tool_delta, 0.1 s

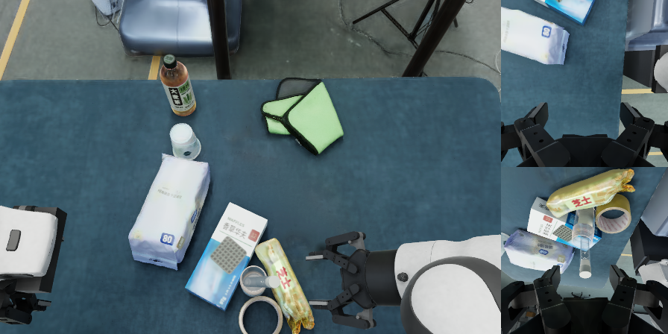R 103 633 64, -69 73 5, 3 10 -99, 60. L -299 558 70, 0 100 -3, 0 -3 -100, 85. Camera 875, -1 92 38, 100 1 0

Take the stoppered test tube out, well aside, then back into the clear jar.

R500504536502480499501
